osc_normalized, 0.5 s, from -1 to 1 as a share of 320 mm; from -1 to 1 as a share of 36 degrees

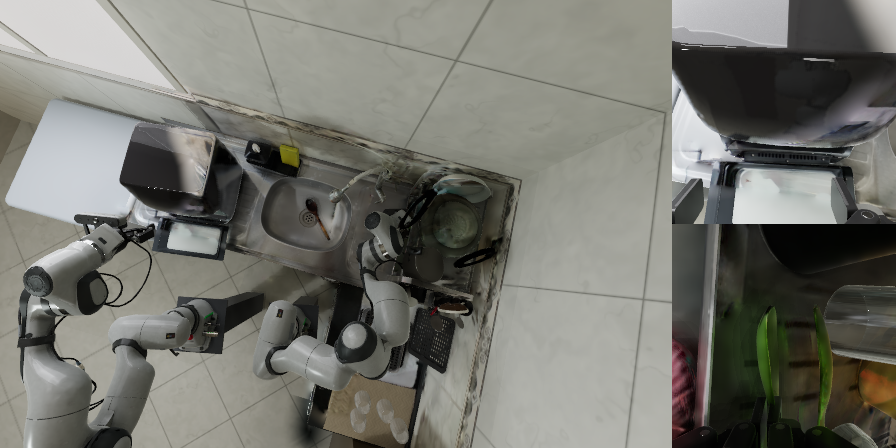R 409 -734 189, -5 -60 -80, -5 -80 60, 6. L 355 258 553, 51 0 -86, -4 -100 -2, 89. Camera 252 -401 1514, 15 1 -99, 6 -100 0

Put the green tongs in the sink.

[-0.006, 0.045, 0.076, -0.074, 0.021, 0.002, 1.00, 0.000, 0.000, 0.000, 0.000, 0.000, 0.000, -0.99]
